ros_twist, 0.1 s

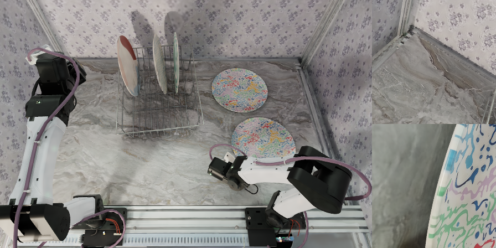R 179 -242 19, 53 -45 -72, 59 -42 69, 9. L 363 367 345, 84 34 -43, 48 -83 28, 52. Camera -171 3 931, 51 0 -86, 0 -100 0

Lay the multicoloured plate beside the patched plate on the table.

right_twist: {linear: {x: -0.018, y: 0.013, z: 0.132}, angular: {x: -0.33, y: -0.38, z: 0.01}}
right_gripper: {position: 0.000}
left_twist: {linear: {x: 0.000, y: 0.000, z: 0.000}, angular: {x: 0.00, y: 0.00, z: 0.00}}
left_gripper: {position: 0.052}
